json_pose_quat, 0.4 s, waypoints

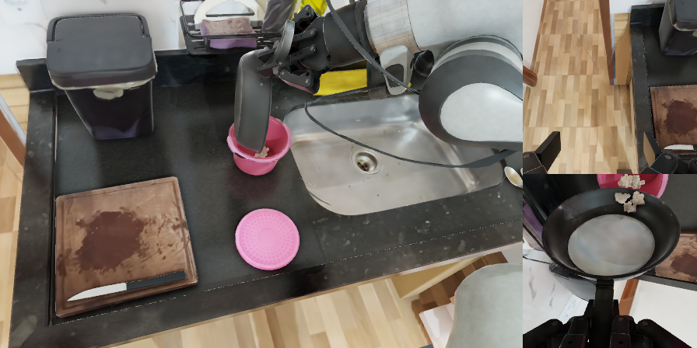R 507 -184 481, 41 64 -65, -91 23 -35, 21. L 346 361 542, 45 1 -89, -2 -100 -2, 88. Camera 71 -3 864, 51 -25 -83, -26 -96 13
{"right": {"position": [0.507, -0.184, 0.481], "rotation": [0.405, -0.611, 0.671, 0.106], "gripper": 0.021}, "left": {"position": [0.346, 0.361, 0.542], "rotation": [0.010, -0.972, 0.010, -0.234], "gripper": 0.088}}

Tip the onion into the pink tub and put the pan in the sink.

{"right": {"position": [0.497, -0.218, 0.479], "rotation": [0.479, -0.546, 0.675, 0.131], "gripper": 0.000}}
